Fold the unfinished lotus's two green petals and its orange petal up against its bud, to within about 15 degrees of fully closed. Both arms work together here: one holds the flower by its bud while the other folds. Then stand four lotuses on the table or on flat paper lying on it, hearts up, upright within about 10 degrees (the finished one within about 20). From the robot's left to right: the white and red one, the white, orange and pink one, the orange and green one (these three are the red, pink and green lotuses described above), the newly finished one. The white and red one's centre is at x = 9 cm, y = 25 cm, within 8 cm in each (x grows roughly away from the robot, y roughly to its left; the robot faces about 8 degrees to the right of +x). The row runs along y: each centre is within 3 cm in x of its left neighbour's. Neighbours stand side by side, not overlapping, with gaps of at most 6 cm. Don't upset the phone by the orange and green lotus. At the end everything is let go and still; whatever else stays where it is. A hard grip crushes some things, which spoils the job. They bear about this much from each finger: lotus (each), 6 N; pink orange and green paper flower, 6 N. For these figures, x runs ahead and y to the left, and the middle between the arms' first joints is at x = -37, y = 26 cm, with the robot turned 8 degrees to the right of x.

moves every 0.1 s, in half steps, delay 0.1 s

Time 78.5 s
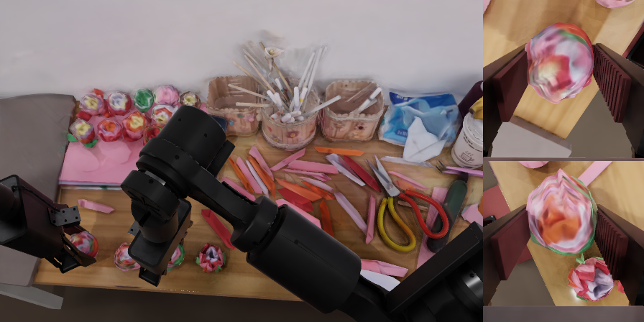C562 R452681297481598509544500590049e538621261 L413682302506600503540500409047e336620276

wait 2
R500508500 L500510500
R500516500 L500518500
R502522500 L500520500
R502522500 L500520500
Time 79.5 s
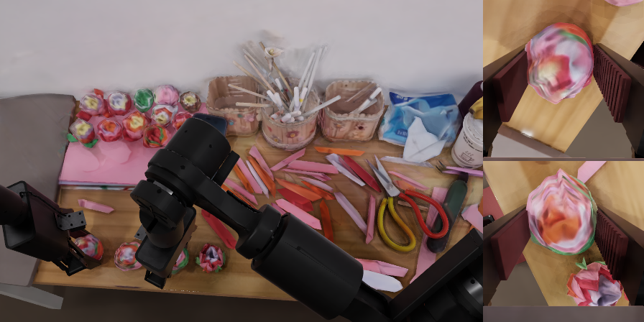C562 R453688297482598509545500589049e539623259 L413688302506600503541500409047e335622274

R500506500500498498519 L500508500500500500521
R502504498500498498519 L500502500500500500521
R500502500500500500514 L500500500500500500515
hold
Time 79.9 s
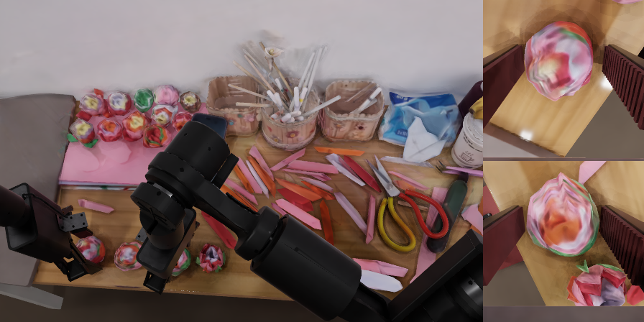C562 R453689297482598509544500590065e539623259 L413689302506600503541500409066e335623274

hold
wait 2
R502488500 L500490500
R502478498 L500480500
R502474500 L500476500
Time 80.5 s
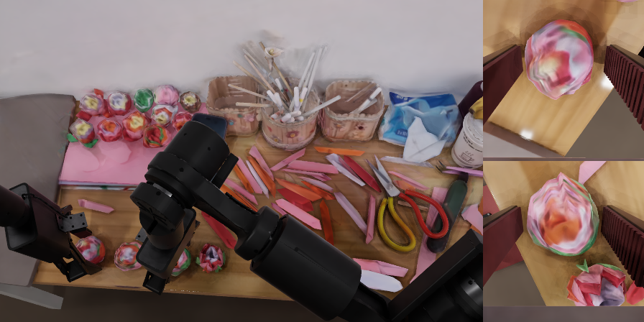C562 R452688296482598509544500590066e539623259 L412689302506600503541500409067e335622274

R500474500 L500474500
R502474500 L500472500
R502474500 L500472500
R502474500500500500519 L500474500500500498518
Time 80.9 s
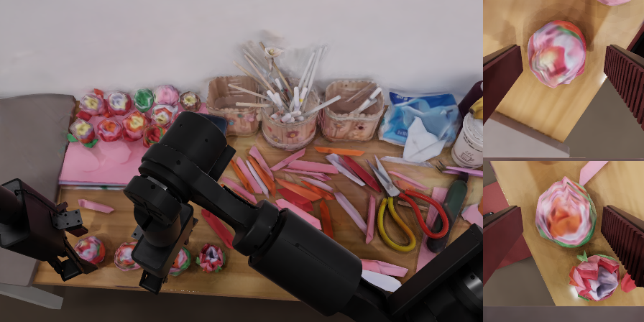C562 R453682296482598509544500590066e539621261 L413683301506600503540500409067e336620276

R502474500500500500519 L498474502500500500518
R500474500500500500515 L498474502500500500513
R500474500500500500505 L500474500
R502472500 L500474500
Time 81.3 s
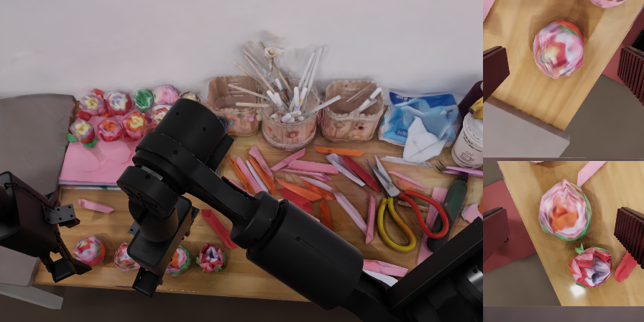C562 R453678296482598509544500590084e538619262 L412678301506600502540500409084e337619277

R502472500 L500474500
R502474500 L500474500
R502476500 L500474500
R500486500 L500484500
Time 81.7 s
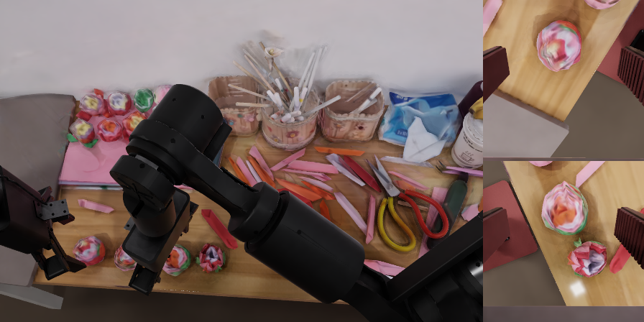C562 R454672296482598509544500590084e538617264 L412673301506600502540500409084e338617278

R500494500 L500496500
hold
hold
hold
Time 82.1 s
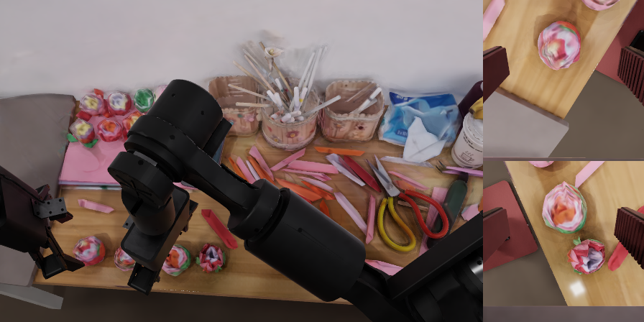C562 R454671296482598509543500590084e538616264 L412672301506600502540500409084e338616278

hold
hold
hold
hold
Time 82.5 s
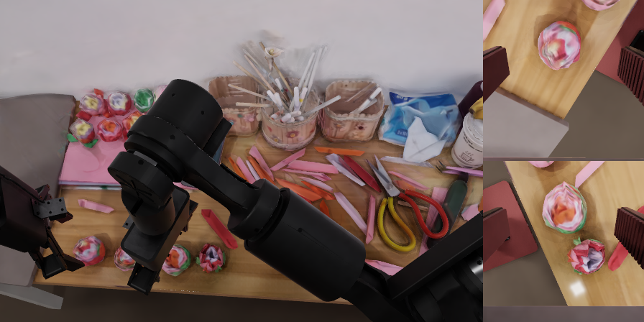C562 R454671296482598509544500590084e538616264 L412672301506600502540500409084e338616278

hold
hold
hold
hold
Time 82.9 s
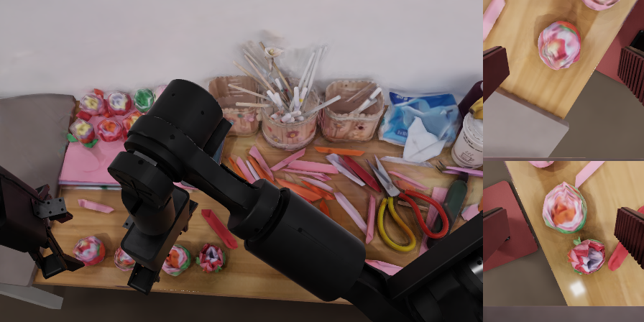C562 R454671296482598509544500590084e538616264 L412672301506600503540500409084e338616279

hold
hold
hold
hold
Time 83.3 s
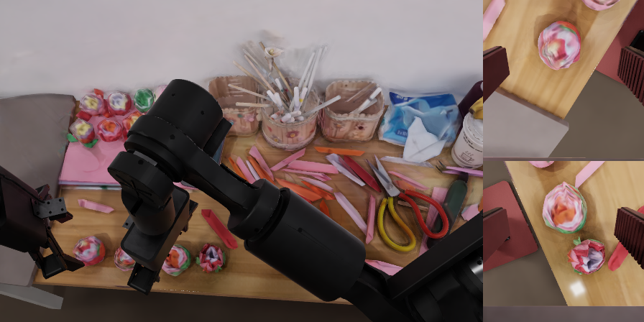C562 R454671296482598509544500590084e538616264 L412672301506600503540500409084e338616279

done
